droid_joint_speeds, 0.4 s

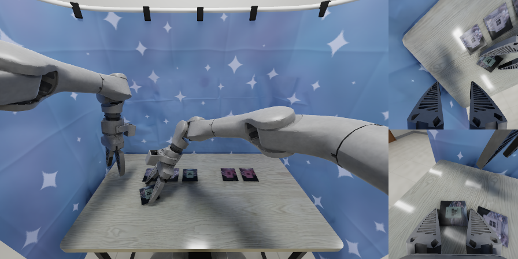R joints 10 1 -110 -52 48 -9 55, 309 226 22, -23 52 -82, 91 41 0, 96. L joints -38 35 131 -67 -54 76 -59, 361 384 113, -20 14 -97, -57 -82 0, 95. Base. Camera -120 23 597, 87 -1 -50, -1 -100 0

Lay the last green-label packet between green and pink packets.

[-0.02, 0.03, -0.01, 0.01, -0.02, 0.00, -0.01, 0.26, 0.00, 0.00, 0.00, 0.00, 0.00, 0.00, 0.00, 0.19, 0.000, 0.000, 0.000]
